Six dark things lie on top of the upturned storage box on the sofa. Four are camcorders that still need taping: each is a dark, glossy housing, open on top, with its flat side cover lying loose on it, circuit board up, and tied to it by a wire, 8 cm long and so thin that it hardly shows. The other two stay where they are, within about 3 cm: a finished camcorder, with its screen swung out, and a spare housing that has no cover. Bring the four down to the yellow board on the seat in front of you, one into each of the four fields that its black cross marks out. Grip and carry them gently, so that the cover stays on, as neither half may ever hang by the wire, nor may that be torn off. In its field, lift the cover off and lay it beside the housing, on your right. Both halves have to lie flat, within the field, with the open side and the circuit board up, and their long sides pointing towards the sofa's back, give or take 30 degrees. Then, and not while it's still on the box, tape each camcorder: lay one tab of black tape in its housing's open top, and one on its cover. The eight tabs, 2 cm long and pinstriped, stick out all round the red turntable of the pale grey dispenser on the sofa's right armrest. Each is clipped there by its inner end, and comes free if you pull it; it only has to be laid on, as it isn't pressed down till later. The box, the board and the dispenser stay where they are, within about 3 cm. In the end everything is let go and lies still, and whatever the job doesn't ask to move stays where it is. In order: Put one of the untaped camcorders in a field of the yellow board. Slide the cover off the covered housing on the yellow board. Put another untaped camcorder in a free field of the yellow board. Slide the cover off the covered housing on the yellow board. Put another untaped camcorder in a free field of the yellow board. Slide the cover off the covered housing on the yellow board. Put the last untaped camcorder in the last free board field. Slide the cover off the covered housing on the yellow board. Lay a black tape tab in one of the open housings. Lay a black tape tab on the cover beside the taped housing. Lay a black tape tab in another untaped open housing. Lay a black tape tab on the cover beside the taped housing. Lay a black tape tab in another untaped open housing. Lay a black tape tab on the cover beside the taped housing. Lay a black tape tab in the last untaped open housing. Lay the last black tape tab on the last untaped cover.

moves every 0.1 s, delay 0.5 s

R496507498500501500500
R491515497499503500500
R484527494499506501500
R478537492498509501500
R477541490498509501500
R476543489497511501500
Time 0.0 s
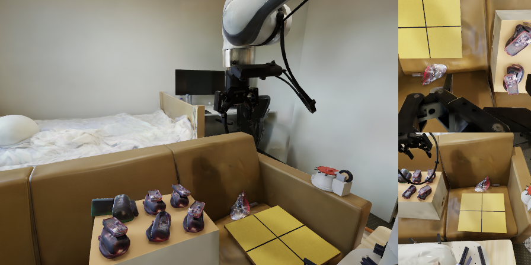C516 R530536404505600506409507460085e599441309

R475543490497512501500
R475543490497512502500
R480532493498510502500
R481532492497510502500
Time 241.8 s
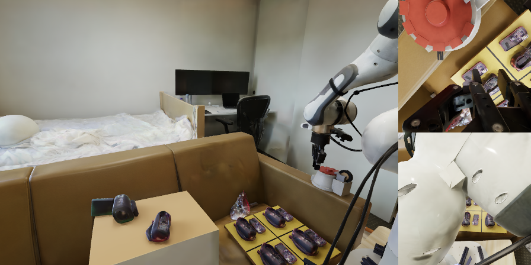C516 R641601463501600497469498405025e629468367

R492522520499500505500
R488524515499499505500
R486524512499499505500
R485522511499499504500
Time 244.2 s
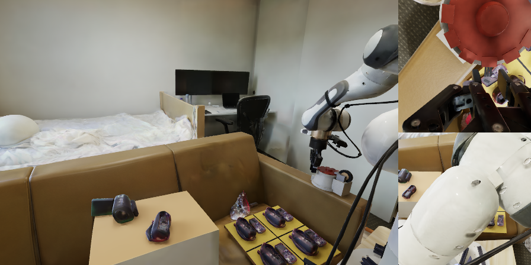C516 R645613475496600496467495406025e633484378

R499496495
R499497495
R499497495
R498499495
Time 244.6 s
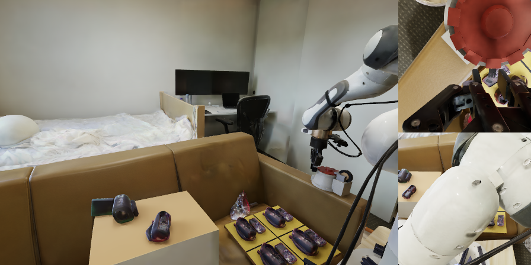C516 R646612476496600497467496406025e633484378

R498499495
R498500496
R499500498
hold
hold
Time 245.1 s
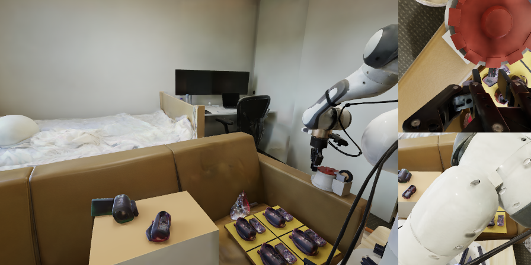C516 R646612476497600497467496406025e633483377

hold
R500500501500500500476
R500500501500500500476
R500500501500500500479
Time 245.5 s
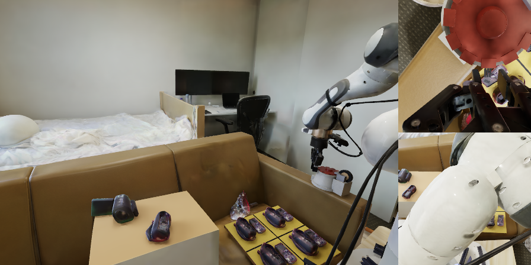C516 R646612475497600496467495406025e633483377

R500500501500500500488
R501500501500500500493
R501500501500500500493
R494499503500500500493
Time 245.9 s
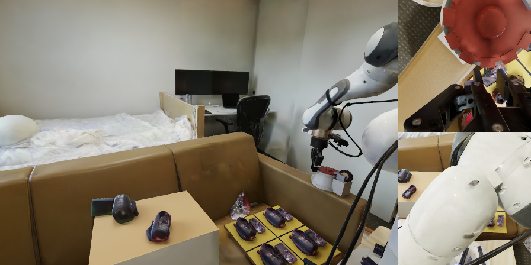C516 R645611475496600496467495406010e633483377

R486499505
R479493499
R475489492
R471492479
R468495469
R469499466
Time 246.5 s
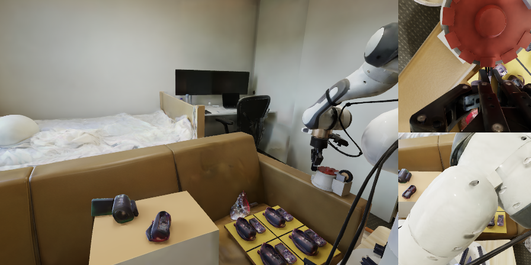C516 R644611475496600496468495405008e633482377

R468505465502502498493
R468508464503502498493
R468510464503502498493
R469512464503501497493
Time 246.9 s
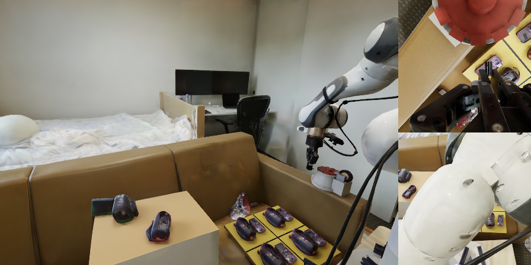C516 R636609472495600495469493405008e631479375

R470513465503501497493
R472514467503501496493
R474516468504501496493
R475518470504501496493
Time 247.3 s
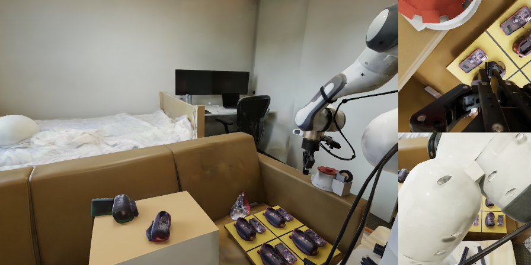C516 R626612461494600494469493405008e628473373

R475519471504500496493
R475520472504500496493
R475522474504500497493
R475522475504500497493
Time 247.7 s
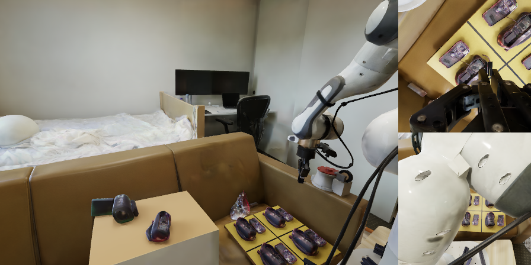C516 R615618449495600494468493406008e624470371

R475524476504500497493
R475527478504500498493
R474530479504500498493
R474534480504500499493
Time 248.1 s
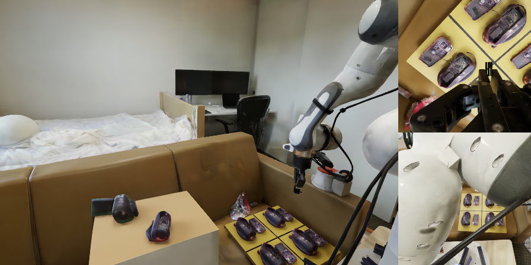C516 R608624440496600495468494405007e620469372

R474538481504500499493
R474539481503500499493
R475541482503500499493
R475541483503500500493
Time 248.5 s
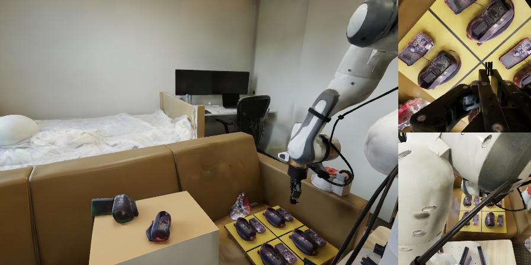C516 R600631431498600496468495405007e614470375

R476542483503500500493
R478545485503500500493
R481545487503499500493
R484543491503499500493
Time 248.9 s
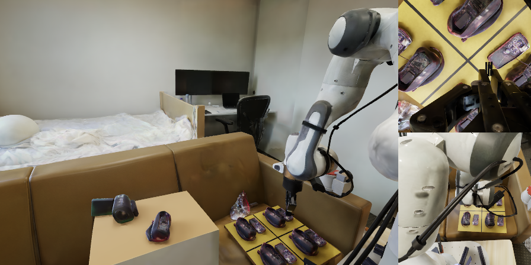C516 R593641423499600496467496406007e606475380

R488536497503500499493
R493533504503500499493
R496529508504500500493
R498526510504500500493
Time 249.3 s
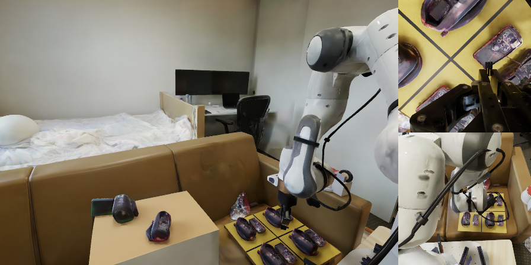C516 R586651415499600497467497406007e596483386

R499524510503500500493
R499522509
R498517509
R498516509
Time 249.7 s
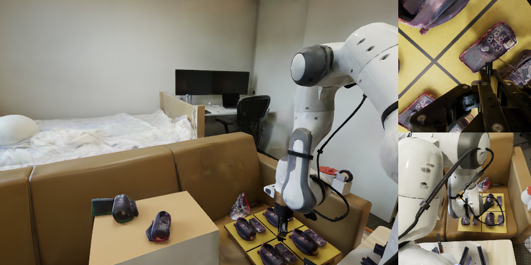C516 R583659412500600497468497405007e590491389

R498516508503500500493
R498517508503500500493
R498518508
R498516508
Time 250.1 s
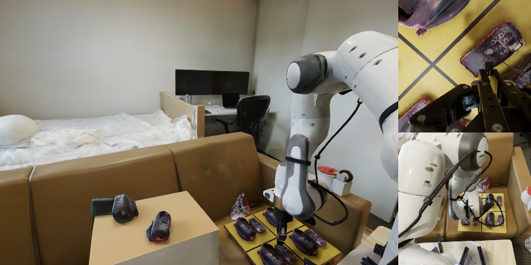C516 R583664412500600497468497405007e588495391

R498513508
R498510508
R498508507
R498507505
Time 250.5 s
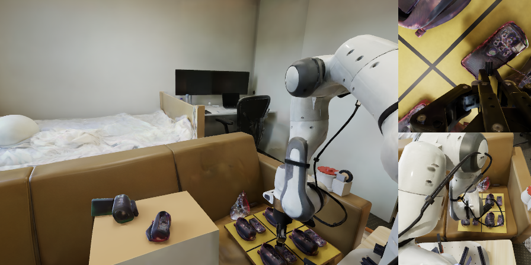C516 R583666412500600497468497405007e588497391

R499506503
R499503502
hold
hold
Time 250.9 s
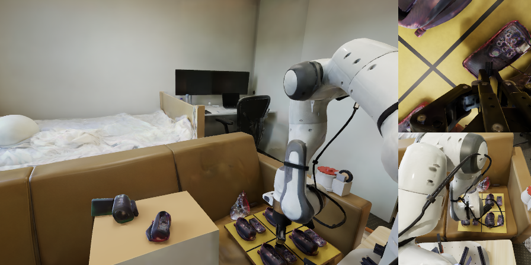C516 R583668414500600499468499405007e587500392

R501498500
R501498499
R500498499
R500498499
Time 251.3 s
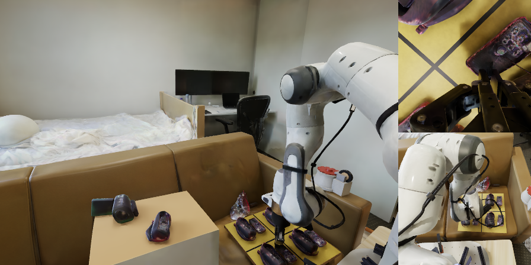C516 R583669414500600500468500405007e586502392

R500498499
R500498499
R500498499
R500498499
R500498499
R500498499
R500498499
R500498499
R500498498
R499498498
R499498498
R499498499
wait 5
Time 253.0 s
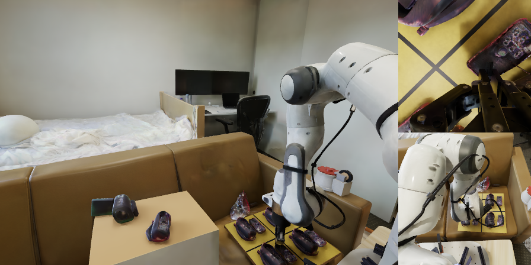C516 R583669414500600500468500405007e586501392

hold
R500501500500500500518
R500501500500500500518
R500500500500500500517
R500500500500500500509
R500494500
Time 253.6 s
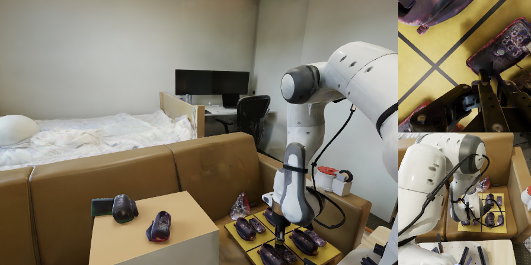C516 R583669414500600500468500405007e586501392

R500488500
R497472501
R495458502
R485447505
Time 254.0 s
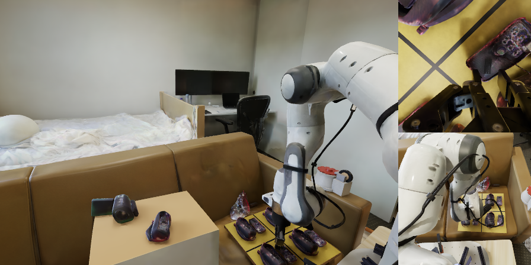C516 R583669414500600500468500405025e586501392

R478440506
R470439507
R466440508
R469449506
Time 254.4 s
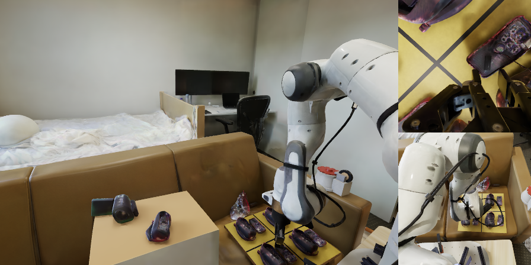C516 R582664415499600501468501405025e587496391

R475458504
R487474501498502499500
R496487498498502499500
R501496497498503499500
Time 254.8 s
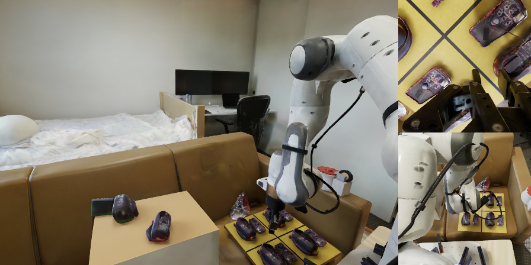C516 R573648419498600501469501405025e588483385

R502500497498503499500
R501501497498502499500
R499500498
hold
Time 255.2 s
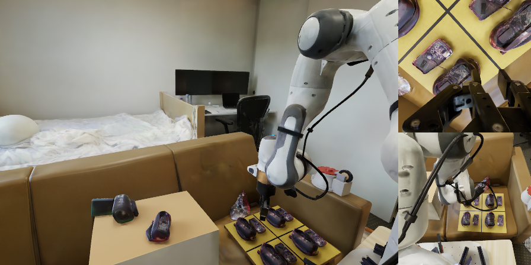C516 R566638421499600501470501405025e588474379

hold
hold
R501499502
R501500502
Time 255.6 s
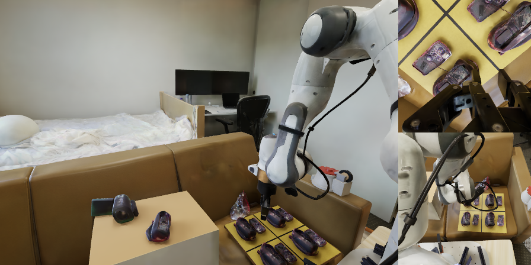C516 R567638420499600500468500405025e589473379

hold
hold
hold
hold
